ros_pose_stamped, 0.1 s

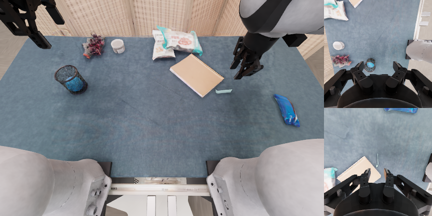R 347 -278 142, -1 2 -100, -100 -5 1, 40. L 324 244 304, -3 0 -100, -100 0 3, 85. Camera 20 -9 511, 44 -1 -90, -1 -100 0
right_pose: {position: {x: 0.3466, y: -0.2776, z: 0.1422}, orientation: {x: -0.724, y: 0.690, z: 0.009, w: 0.003}}
right_gripper: {position: 0.0404}
left_pose: {position: {x: 0.3235, y: 0.2442, z: 0.3043}, orientation: {x: 0.707, y: -0.707, z: -0.010, w: 0.012}}
left_gripper: {position: 0.0849}

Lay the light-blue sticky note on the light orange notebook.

right_pose: {position: {x: 0.3456, y: -0.2863, z: 0.1061}, orientation: {x: -0.732, y: 0.681, z: 0.012, w: -0.006}}
right_gripper: {position: 0.0400}
